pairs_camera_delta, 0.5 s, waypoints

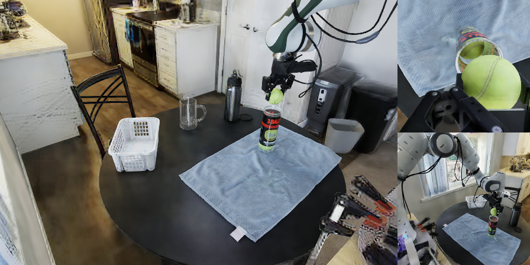R 319 -148 1083, -5 83 56, -93 16 -33, 65. Camera 744, 1 -84 -55

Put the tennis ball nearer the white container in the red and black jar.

position x=+4 y=-1 z=-2 rotation rx=-0.7 ry=+1.7 rz=-1.9 grip=-40
